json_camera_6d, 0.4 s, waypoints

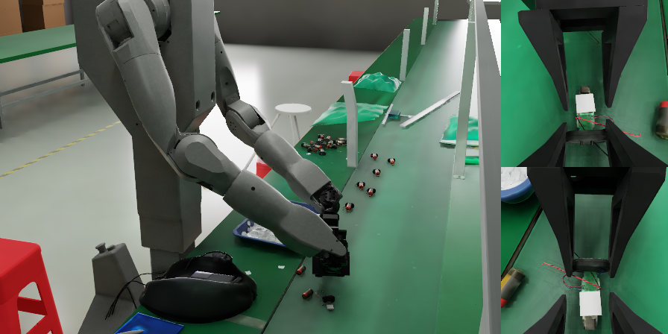R 225 294 1666, 4 34 94, 100 3 -6, 36. L 231 278 1700, -10 79 -60, -99 -4 11, 32. Base. Camera 876, 0 -94 -34
{"right": {"position": [0.225, 0.294, 1.666], "rotation": [0.047, -0.940, 0.339, 0.998, 0.030, -0.056], "gripper": 0.036}, "left": {"position": [0.231, 0.278, 1.700], "rotation": [-0.064, -0.608, -0.791, -0.993, -0.041, 0.112], "gripper": 0.032}, "base": [0.000, 0.000, 0.000]}

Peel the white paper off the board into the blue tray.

{"right": {"position": [0.226, 0.292, 1.668], "rotation": [0.045, -0.940, 0.338, 0.998, 0.028, -0.054], "gripper": 0.036}, "left": {"position": [0.230, 0.277, 1.698], "rotation": [-0.063, -0.608, -0.792, -0.993, -0.041, 0.111], "gripper": 0.000}, "base": [0.000, 0.000, 0.000]}
